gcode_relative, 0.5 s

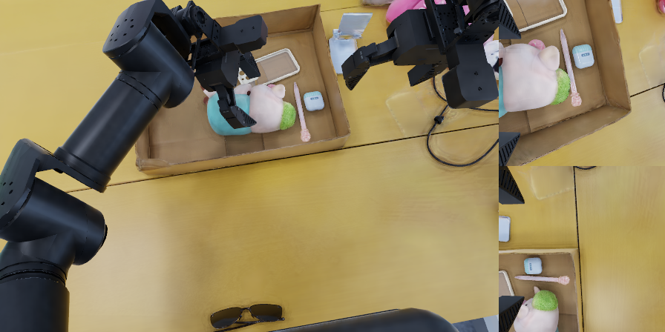R 464 -260 211, 12 8 -99, 4 99 9, 108. L 530 -55 97, -10 -47 -88, -97 25 -2, 106. Camera 154 25 769, 33 -6 -94, -17 -99 0

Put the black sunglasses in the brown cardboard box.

T2 G91 G1 X-77.4 Y16.2 Z73.8 A2.0 B-8.5 C-35.5 S56.3
